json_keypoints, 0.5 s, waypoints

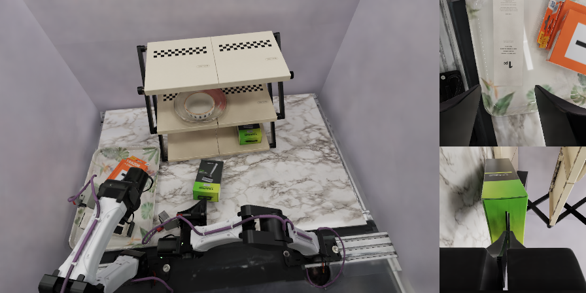R 200 67 100, 98 -7 -20, 20 -3 98, 0. L 158 361 152, 14 69 -71, 98 -20 0, 71. Camera -140 20 962, 55 -4 -83, -10 -99 -2
{"right": {"points": [82.4, 75.4, 124.2, 197.6, 67.0, 90.1, 201.6, 66.4, 109.8]}, "left": {"points": [141.1, 278.3, 237.4, 202.4, 352.1, 152.2, 113.1, 370.2, 152.3]}}

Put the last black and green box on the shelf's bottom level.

{"right": {"points": [78.2, 76.8, 133.0, 195.3, 69.0, 105.9, 198.2, 68.6, 125.7]}, "left": {"points": [141.0, 278.2, 237.4, 202.9, 352.0, 152.2, 112.5, 370.3, 152.3]}}
